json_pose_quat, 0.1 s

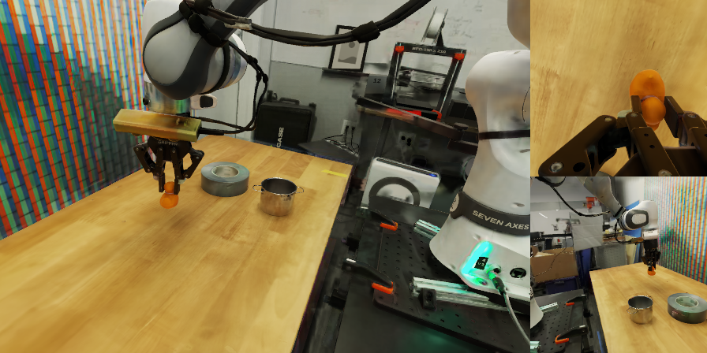R 596 188 114, 3 1 -100, 92 39 3, 23. Camera 200 637 435, 34 -83 -43, -90 -42 10
{"arm": {"position": [0.596, 0.188, 0.114], "rotation": [0.009, 0.550, 0.835, 0.013], "gripper": 0.023}}

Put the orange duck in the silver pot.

{"arm": {"position": [0.556, 0.153, 0.132], "rotation": [0.000, 0.478, 0.878, 0.000], "gripper": 0.000}}
